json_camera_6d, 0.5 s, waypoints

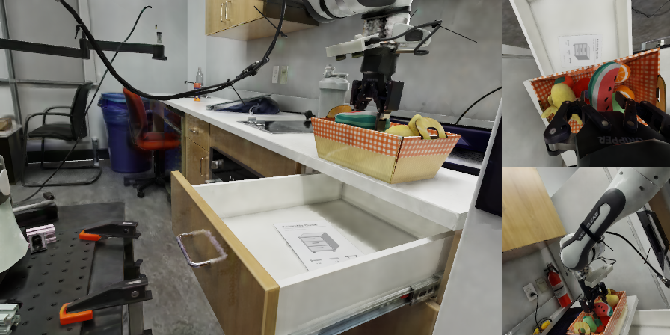R 267 -94 676, -6 96 27, -25 -27 93, 74. Camera 177, 6 -96 -28
{"arm": {"position": [0.267, -0.094, 0.676], "rotation": [-0.967, 0.010, -0.256, -0.249, -0.275, 0.929], "gripper": 0.074}}

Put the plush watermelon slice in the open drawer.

{"arm": {"position": [0.263, -0.095, 0.675], "rotation": [-0.967, 0.016, -0.254, -0.248, -0.284, 0.926], "gripper": 0.074}}
